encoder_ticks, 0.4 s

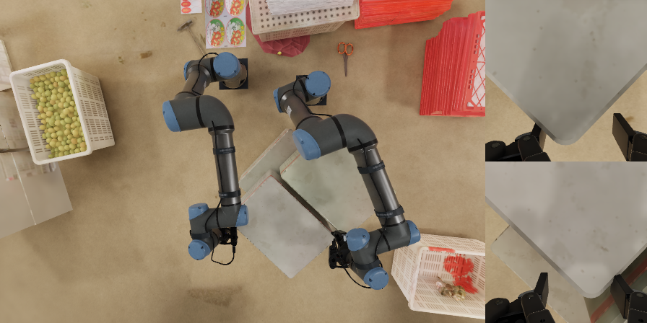R joints -249 -119 -55 -101 77 110, -665 -436 475, -6 24 -97, 97 24 0, 60. L joints -263 -122 -54 -93 104 -85, -704 32 452, 7 -23 -97, -97 -24 -1, 64. Camera -242 -56 1617, -15 8 -99, 21 -97 -11
-783,697,1424,898,2919,3301,60,-945,655,1436,992,3233,1085,64

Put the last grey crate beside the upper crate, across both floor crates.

-782,691,1473,856,2918,3300,61,-944,655,1436,992,3232,1085,63
